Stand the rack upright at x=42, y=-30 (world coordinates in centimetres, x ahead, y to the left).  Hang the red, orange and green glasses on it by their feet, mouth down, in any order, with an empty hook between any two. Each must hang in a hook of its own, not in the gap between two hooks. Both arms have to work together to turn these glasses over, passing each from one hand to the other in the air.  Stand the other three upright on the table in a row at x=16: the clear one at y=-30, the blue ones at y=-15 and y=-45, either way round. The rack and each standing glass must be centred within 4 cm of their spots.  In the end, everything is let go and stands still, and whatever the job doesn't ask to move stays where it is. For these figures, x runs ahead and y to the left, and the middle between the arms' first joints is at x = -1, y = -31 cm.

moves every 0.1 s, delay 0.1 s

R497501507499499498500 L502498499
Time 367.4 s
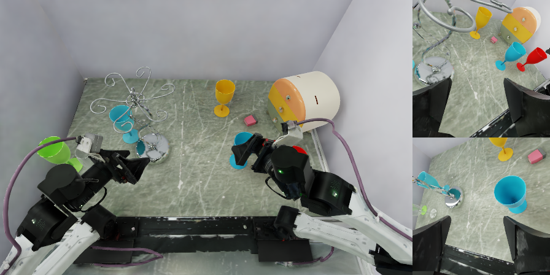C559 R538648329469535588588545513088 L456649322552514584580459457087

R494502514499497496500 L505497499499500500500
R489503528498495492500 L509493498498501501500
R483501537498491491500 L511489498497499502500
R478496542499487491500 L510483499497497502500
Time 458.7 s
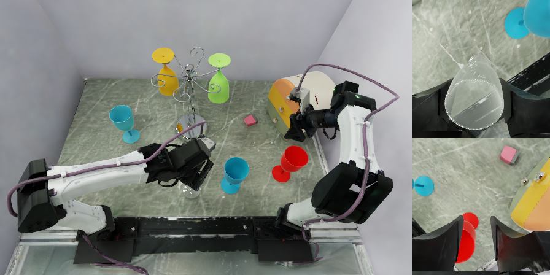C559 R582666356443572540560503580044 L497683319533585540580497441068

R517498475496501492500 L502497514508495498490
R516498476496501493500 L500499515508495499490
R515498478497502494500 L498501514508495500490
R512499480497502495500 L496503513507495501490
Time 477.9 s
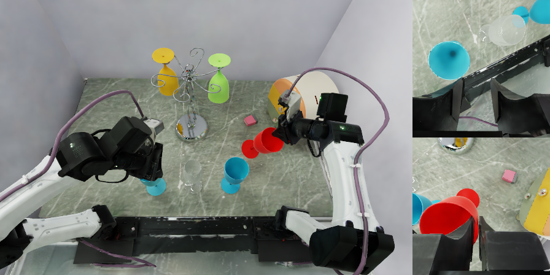C559 R562657352442557558568494573005 L469657312540583539590474464048

R452471513515499518495 L518483499498488472533
R452471511515499518495 L519481500498488472506
R452474508515499518495 L521480502498488471500
R454475506515500517495 L521480504497488471500
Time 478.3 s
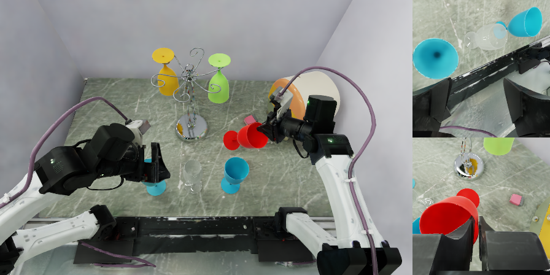C559 R548651352433541562566495575005 L472655310553572544585453476086

R455478505516501517495 L521480506497488471500
R456479505516502517495 L521478507497489471500
R458480505517503518495 L520475507498489470500
R460479506517503518495 L519475508498489470500
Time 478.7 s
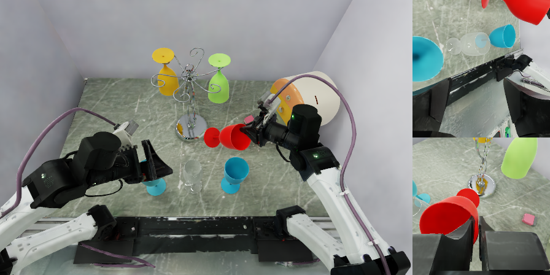C559 R533649349425526561563497578005 L475651310564558551573432487086

R463478506517504518495 L516473508499489470500
R465475505517504519495 L514471508500489470500
R466473504518505520495 L512471508500489470500
R468473503518505520495 L509471509501488470500
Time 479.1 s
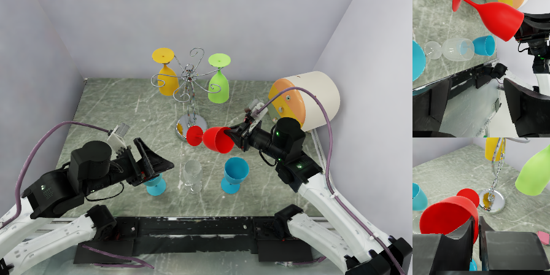C559 R521649347422511561561497579005 L478648311570543557554416496086

R469472503517505520495 L507472512501488470500
R470472503516505520495 L504472514500487470500
R472471502515505520495 L503474517500486471500
R473471499515504521495 L502476518499486471500
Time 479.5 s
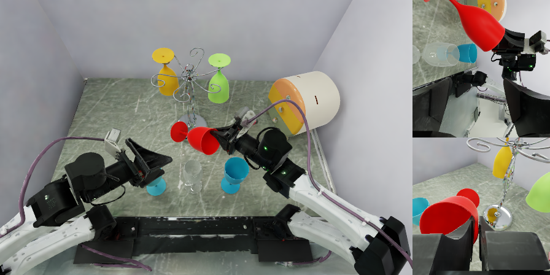C559 R510647345421496561561495579005 L479645313571526565532405502086

R476471498514504520495 L503480520499486472500
R480472497513504520495 L502483521498487474500
R485472497512504518495 L501483520499488478500
R490474496511504517495 L500483518499490480500
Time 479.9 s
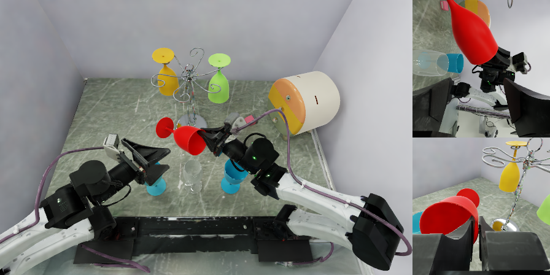C559 R500645344421483559561495579005 L480645318566514573511401509086

R493477496509504515495 L500484515500491483500
R495480496508504513495 L501488513500493486500
R496483496507503511495 L501491512500494488500
R497486496507503510495 L502493510500495490500
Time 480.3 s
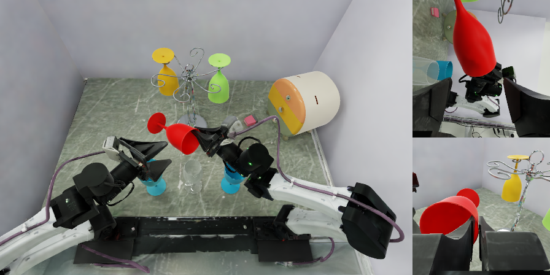C559 R496642343424473559562496579005 L479644322561507579496401511086

R497488496506503509495 L502495510500495491500
R497489495506503509495 L502496510499496491500
R499490496505502507495 L502495507500497493500
R502490498505503507495 L502494505500498495500
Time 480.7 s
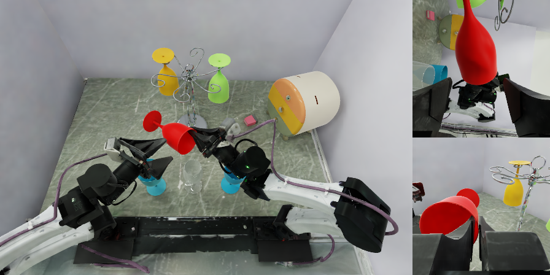C559 R494641342425468558562497578005 L479645324557504582489401513086

R504491499504503506495 L503492503501500497500
R504493499504502505495 L503493502
R503495498503502504495 L503494501
R503496498503502504495 L503494501
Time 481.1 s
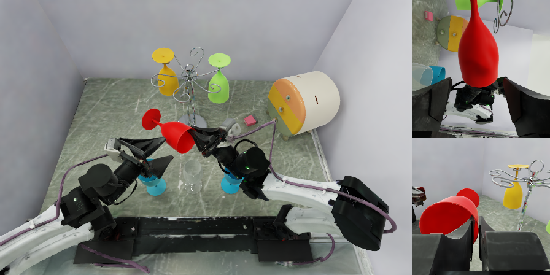C559 R494639342426466558563497578005 L479644325556504583487402513086

R503496498503502503495 L503494501
R502494498502501503495 L502494500
R502493499502501503495 L501495500
R501494499 L500495499
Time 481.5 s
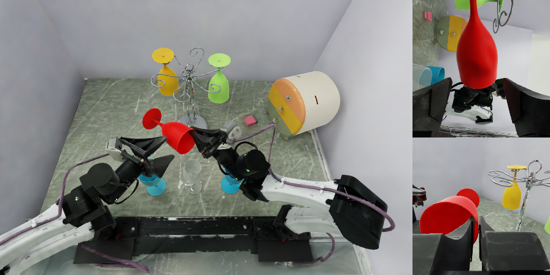C559 R495639342428464559564497577005 L480644325556503583486402513086

R500497499 L500495499
L500496499
R499502500 L500497500
R499503500 L499497500
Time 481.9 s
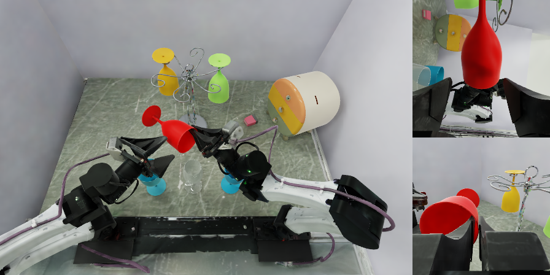C559 R495637341429461559565497576005 L480644325557503582486402513086

R499503500 L499496500
R499503500 L499497500
R499503500 L500497499
R499503500
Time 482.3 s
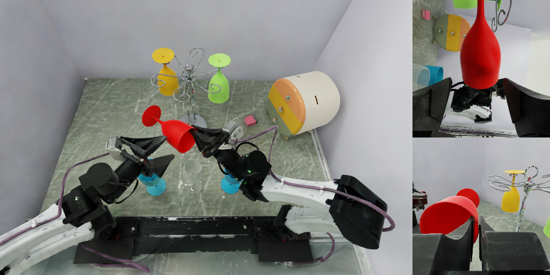C559 R495637341429461559565497576005 L480643325557502582485402513086

R499503500
R499502500
R499502500
R500502500
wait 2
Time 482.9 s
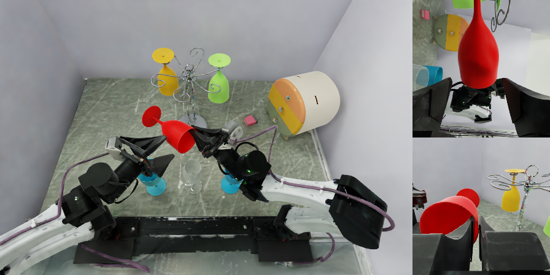C559 R495638341429462559565497576005 L480643325557502582485402512086

hold
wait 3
L502499506501500499500
L505498510
L510497517501501499500
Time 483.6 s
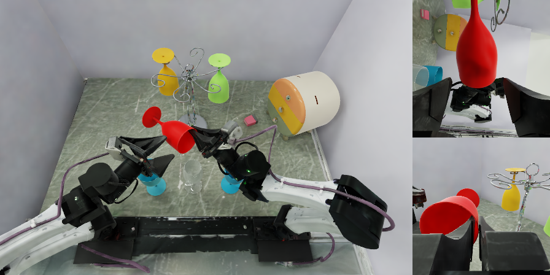C559 R495639341429462559564497576005 L480643326557502582485402512086

L513497521501502499500
L512495516502503498500
L512492512503504497500
L511489508503504496500
